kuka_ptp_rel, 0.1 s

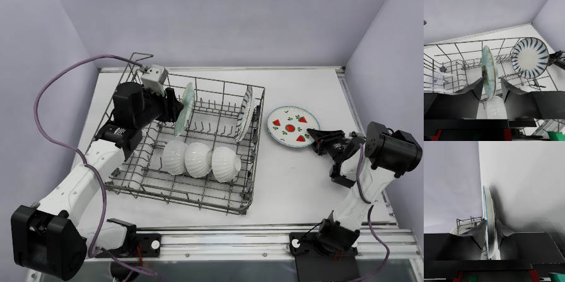R joints -25 124 29 77 -37 74, 404 -348 24, 94 23 -25, -23 -14 -96, 25. L joints -16 71 55 -3 13 -6, 376 155 247, 82 -47 -32, -43 -88 18, 40. Camera -111 44 856, 50 0 -87, -1 -100 0

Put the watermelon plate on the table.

R: PTP_REL {A1 0.06, A2 -2.22, A3 -0.08, A4 -3.30, A5 1.21, A6 -2.82}
R: GRIP(28.2)
L: GRIP(39.6)
